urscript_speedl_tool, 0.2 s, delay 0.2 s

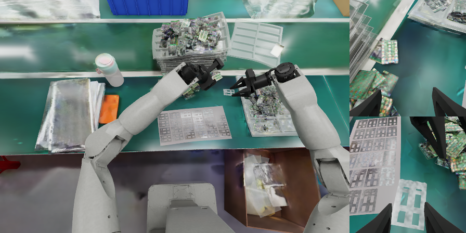R 306 599 361, -81 57 -9, -8 5 100, 37. L 198 601 430, 63 69 35, 44 5 -89, 59. Camera 715, 2 94 35, 100 -2 0

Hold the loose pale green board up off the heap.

speedl(in_tool([0.008, 0.020, -0.009, 0.01, -0.01, 0.00]), a=5) # right
rq_move(169) # right
speedl(in_tool([0.007, -0.002, 0.070, -0.07, 0.06, -0.01]), a=5) # left
rq_move(87) # left
